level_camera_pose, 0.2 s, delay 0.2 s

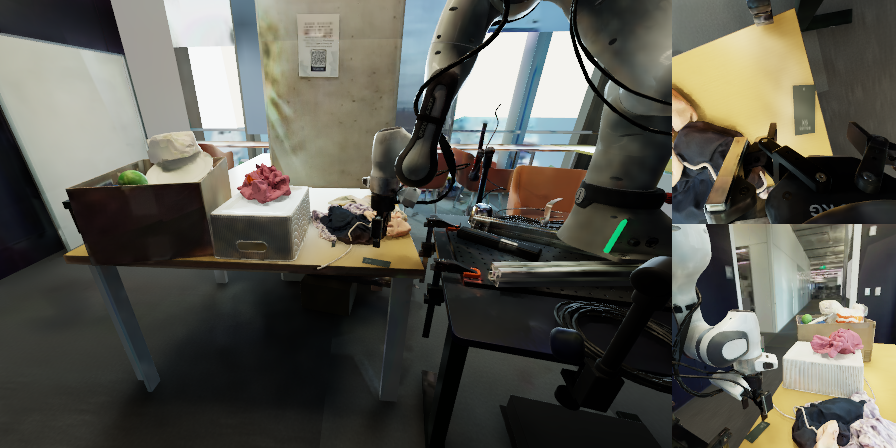R 143 401 772, -1 100 0, -37 0 -93, 88. Camera 482, 0 40 92, 100 0 0
R536600443499600500463500407088

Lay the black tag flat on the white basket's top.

R535600443499600500462500407088
